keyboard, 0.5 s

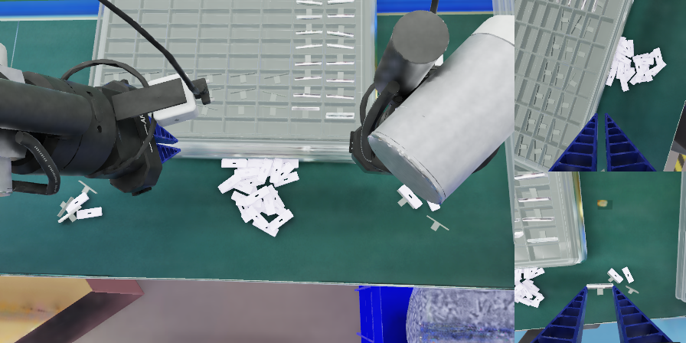R 123 614 166, 2 98 20, 100 0 -10, 35. L -153 601 192, 39 90 20, 29 9 -95, 11. Camera 715, -8 97 25, 100 8 0

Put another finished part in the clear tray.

R> a49 r13 w42 q2 x5 L> a117 f55 s43 k4 q14 j1 x1
